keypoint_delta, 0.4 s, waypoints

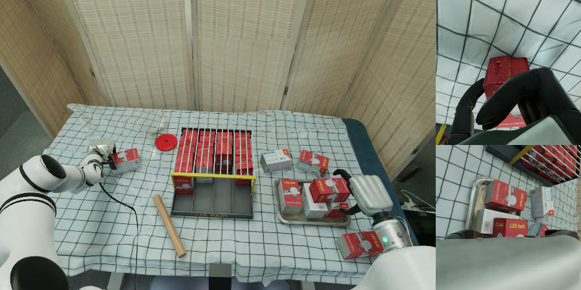R 371 646 390, -44 78 44, -12 -53 84, 96, tips -16 72 137, -24 156 139, -30 84 91, -39 83 66, -55 82 58. L -385 783 599, 24 97 8, -30 0 95, 57, tips 1 85 130, 17 133 149, 20 81 84, 34 84 73, 49 86 63. Camera 827, 1 75 66, 100 -2 0

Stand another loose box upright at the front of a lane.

Rr500500500 L508474490498501492487504510t500500500
